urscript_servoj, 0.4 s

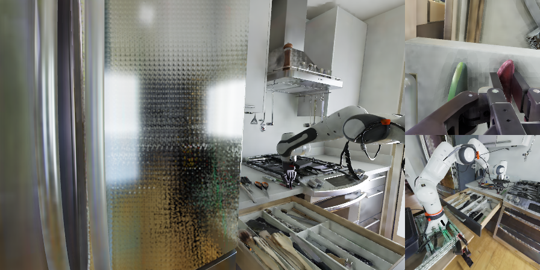R joints -12 42 0 -78 -5 120 -20, 711 -172 17, -4 -8 -100, -17 98 -7, 17. Camera -46 730 429, 93 -35 -9, -35 -94 3
servoj([-0.2052, 0.7389, -0.0077, -1.3572, -0.0844, 2.0948, -0.3563])
rq_move(205)

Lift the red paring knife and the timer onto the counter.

servoj([-0.2017, 0.7412, -0.0110, -1.3519, -0.0902, 2.0871, -0.3527])
rq_move(162)
